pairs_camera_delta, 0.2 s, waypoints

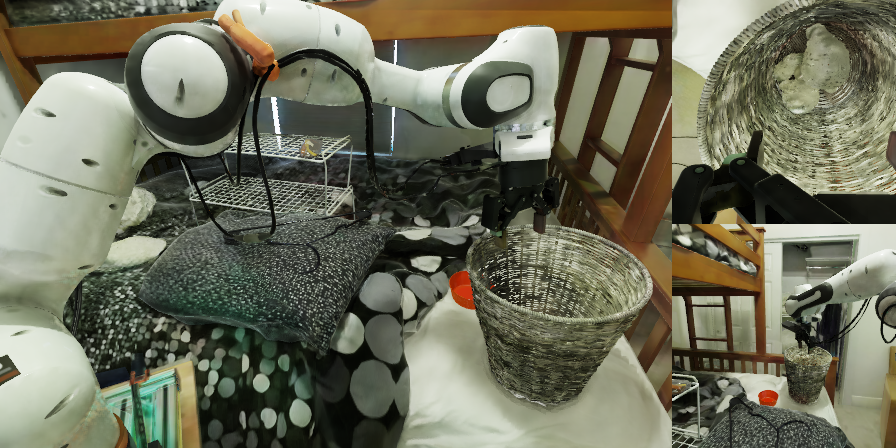R 339 29 626, 18 91 38, 92 -29 25, 88. Camera 629, -5 -87 -48

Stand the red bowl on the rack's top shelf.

position x=-38 y=-35 z=+66 rotation rx=-0.5 ry=-3.4 rz=-5.1
